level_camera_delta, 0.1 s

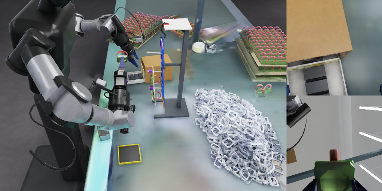R -99 589 970, -5 -41 91, 7 -91 -41, 40. L -43 814 1330, 56 83 -3, 2 -6 -100, 102. Camera 962, -1 63 78, 100 1 0

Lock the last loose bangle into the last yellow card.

R500500500500500500487 L502511509502494502501
